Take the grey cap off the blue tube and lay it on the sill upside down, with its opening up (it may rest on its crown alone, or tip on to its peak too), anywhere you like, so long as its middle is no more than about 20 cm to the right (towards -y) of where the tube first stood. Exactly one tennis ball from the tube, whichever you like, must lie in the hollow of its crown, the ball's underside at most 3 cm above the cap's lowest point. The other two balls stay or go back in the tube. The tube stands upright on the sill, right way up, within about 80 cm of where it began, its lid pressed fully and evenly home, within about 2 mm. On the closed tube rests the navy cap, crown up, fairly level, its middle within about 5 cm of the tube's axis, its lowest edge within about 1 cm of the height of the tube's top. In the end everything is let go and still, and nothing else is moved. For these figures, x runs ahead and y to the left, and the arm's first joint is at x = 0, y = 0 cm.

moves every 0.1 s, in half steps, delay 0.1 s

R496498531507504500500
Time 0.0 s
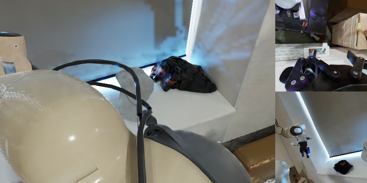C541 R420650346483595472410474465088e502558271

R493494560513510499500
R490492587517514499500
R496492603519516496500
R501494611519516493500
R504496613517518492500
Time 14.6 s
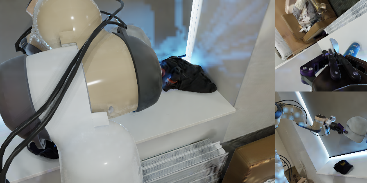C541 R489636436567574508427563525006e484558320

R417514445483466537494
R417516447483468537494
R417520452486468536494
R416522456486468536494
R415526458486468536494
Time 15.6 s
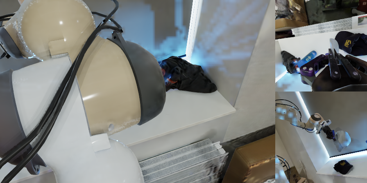C541 R456643422526597502406526476006e484555311

R440534486491480528494
R433540489490478529494
R444536494492482526494
R438542495489482527494
R431546495488480528494
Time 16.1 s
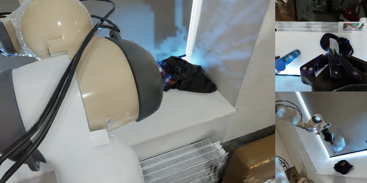C541 R444648418511599495409508460006e483556313

R440538501491484525494
R436542503489484527494
R430546501486482529494
R437540504488484526494
R432544508488484526494
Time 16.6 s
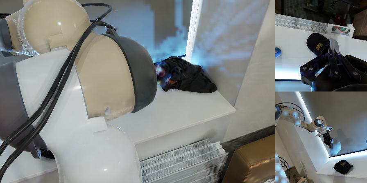C541 R432656415497599485415490448006e482558319

R427546509488482528494
R433540511491486525494
R428544510488484526494
R421548510487482527494
R430540511488486526494
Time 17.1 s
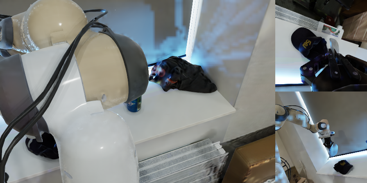C541 R421664414486595474426472439006e479561328

R428544510485484526494
R425546508484484528494
R435538507486486524494
R433540506484484523494
R429542506482482527494
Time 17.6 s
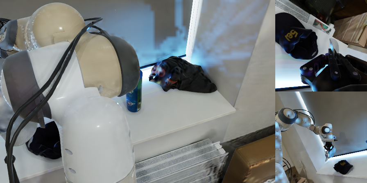C541 R408673413475589463440456433006e476568339

R438534507484486523494
R434540509483486525494
R431544509482484527494
R433542511482484527494
R432554515486484524494
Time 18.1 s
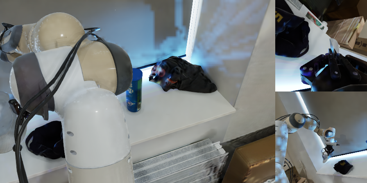C541 R396681412468581451457441431006e473577350

R436564520487486523494
R445560521491490518494
R453570517493494514494
R461578512496498509494
R467568509497500505494
